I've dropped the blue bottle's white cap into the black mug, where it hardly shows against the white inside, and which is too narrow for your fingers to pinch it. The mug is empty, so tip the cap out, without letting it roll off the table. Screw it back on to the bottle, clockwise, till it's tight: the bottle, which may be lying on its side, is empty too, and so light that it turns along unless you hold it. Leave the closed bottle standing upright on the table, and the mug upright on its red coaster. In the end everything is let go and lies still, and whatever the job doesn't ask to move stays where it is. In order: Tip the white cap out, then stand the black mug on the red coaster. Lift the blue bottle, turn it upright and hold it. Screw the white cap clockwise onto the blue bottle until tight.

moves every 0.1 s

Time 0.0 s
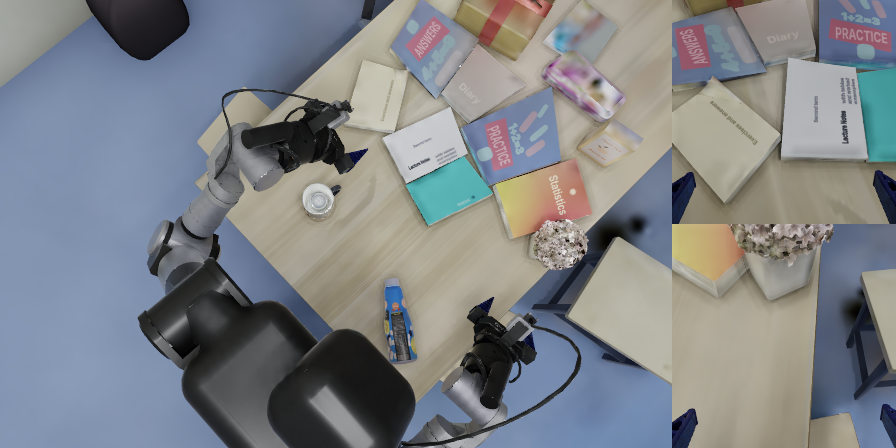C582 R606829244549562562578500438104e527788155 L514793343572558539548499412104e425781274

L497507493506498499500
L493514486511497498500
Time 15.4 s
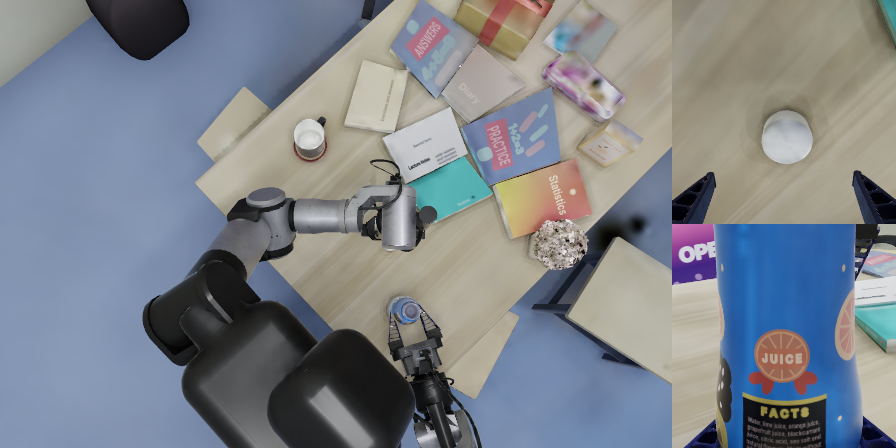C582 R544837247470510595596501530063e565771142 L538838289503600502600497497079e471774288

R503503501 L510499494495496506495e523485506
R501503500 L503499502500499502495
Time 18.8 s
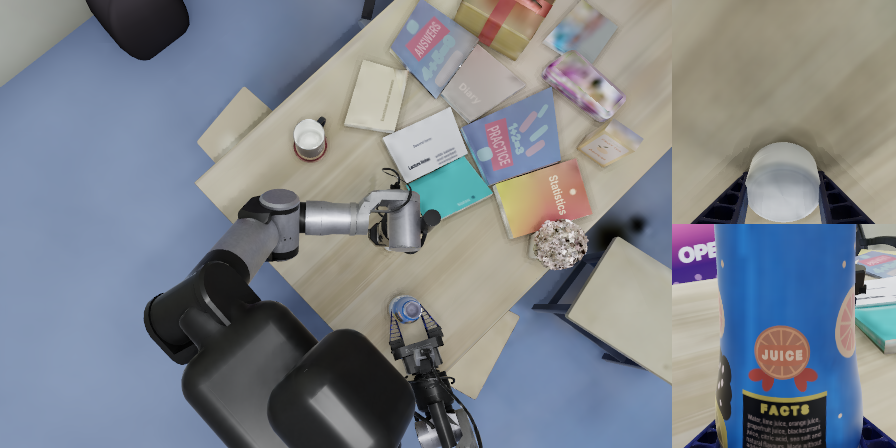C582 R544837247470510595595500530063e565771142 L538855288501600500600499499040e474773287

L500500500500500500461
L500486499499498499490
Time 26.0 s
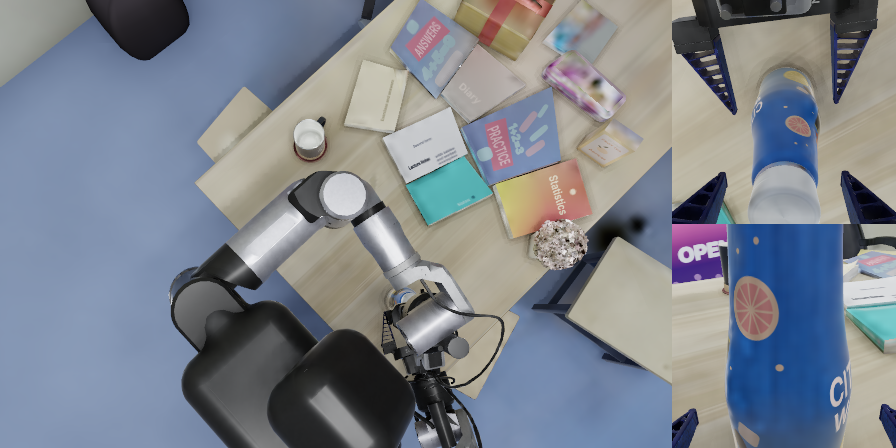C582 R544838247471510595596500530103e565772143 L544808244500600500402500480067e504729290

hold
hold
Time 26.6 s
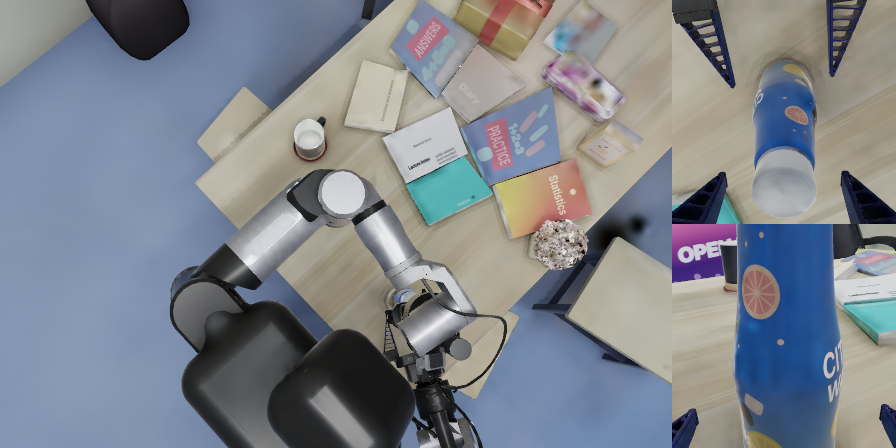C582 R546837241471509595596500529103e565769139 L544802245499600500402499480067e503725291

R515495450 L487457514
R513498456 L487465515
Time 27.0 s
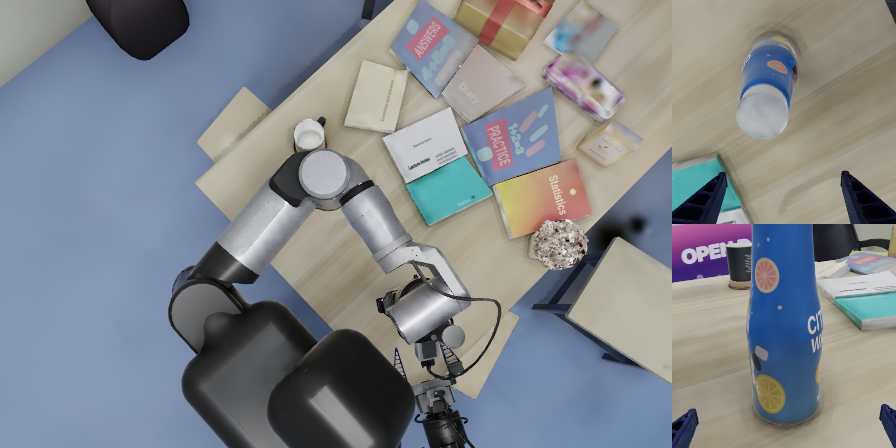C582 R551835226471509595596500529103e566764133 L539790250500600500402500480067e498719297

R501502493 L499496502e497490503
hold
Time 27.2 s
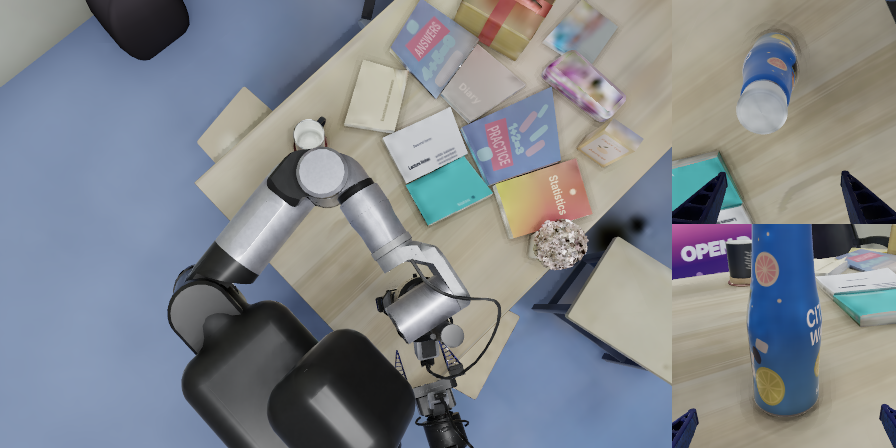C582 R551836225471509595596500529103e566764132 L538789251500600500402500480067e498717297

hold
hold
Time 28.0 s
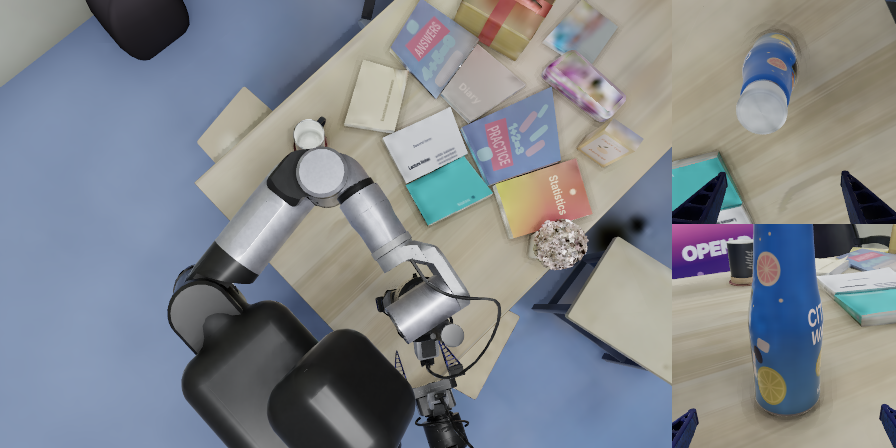C582 R551836225471510595596500529103e566763132 L538789251500600500402500480067e498717297

hold
hold
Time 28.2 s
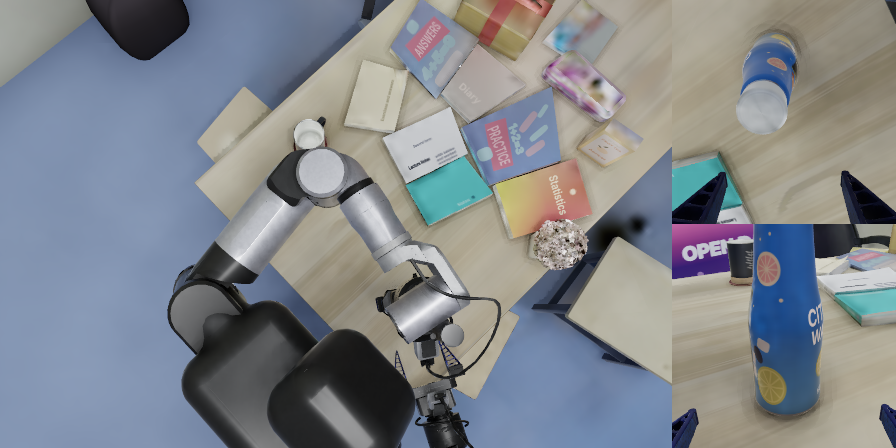C582 R551836225471510595596500529103e566763132 L538789251500600500402500480067e498717297

hold
hold
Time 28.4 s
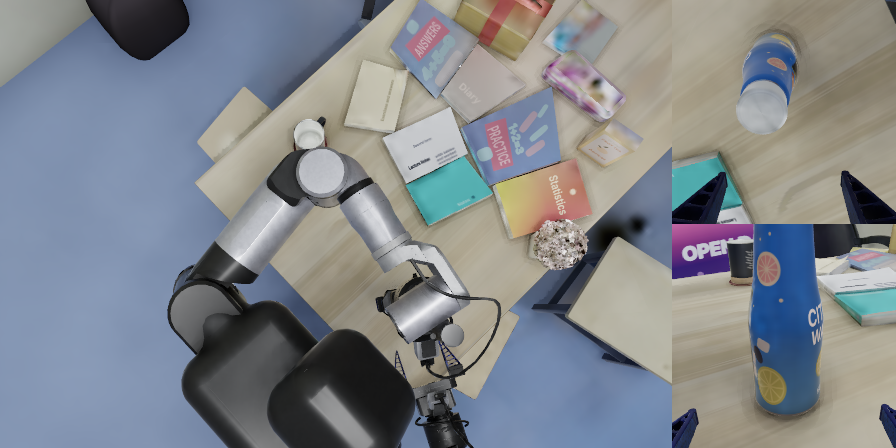C582 R551836225471510595596500529103e566763132 L538789251500600500402500480067e498717297

done
